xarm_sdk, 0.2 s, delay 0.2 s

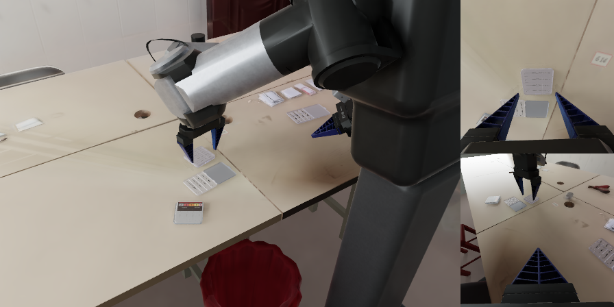R 242 -43 73, 49 69 -54, 81 -58 0, 0. L 383 229 29, 0 0 -100, 19 -98 0, 81. Camera -401 645 727, 66 -42 -62, -54 -84 1
right.set_servo_cartesian([241.7, -43.1, 72.7, 179.9, -57.4, 54.5])
right.set_gripper_position(0)
left.set_servo_cartesian([382.8, 229.4, 29.0, -180.0, 0.1, 11.1])
left.set_gripper_position(666)

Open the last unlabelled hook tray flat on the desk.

right.set_servo_cartesian([241.5, -43.1, 72.5, 180.0, -57.4, 54.4])
left.set_servo_cartesian([381.2, 228.4, 18.2, -179.8, 0.2, 11.0])
left.set_gripper_position(675)
